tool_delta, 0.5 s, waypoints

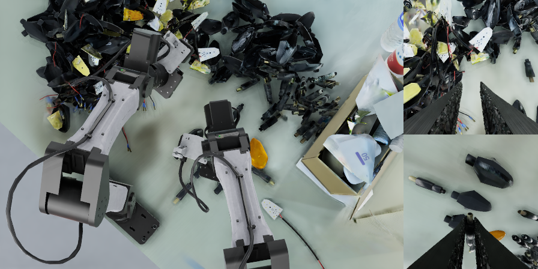R 32 994 169, -9 100 3, 29 0 96, 16. L -68 963 392, 37 83 42, 75 0 -66, 33. Camera 1052, 0 97 24, 100 0 0

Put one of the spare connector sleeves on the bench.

R503418497508503419486 L506670542504455486499
